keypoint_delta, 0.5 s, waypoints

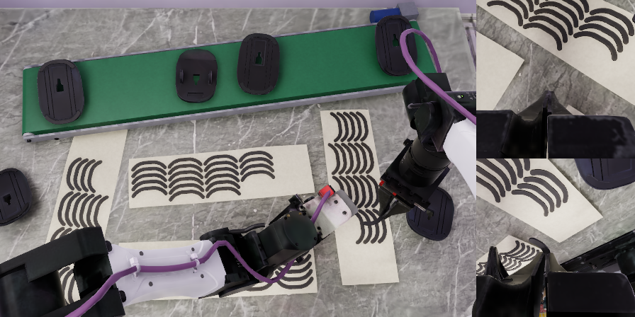R 266 752 234, 2 100 -9, 75 -7 -66, 5. L 147 808 230, 66 50 56, 61 9 -79, 0. Camera 863, 2 92 39, 100 -2 0

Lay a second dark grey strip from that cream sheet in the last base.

R507490501511500509503501513 L505455510510469514508472513
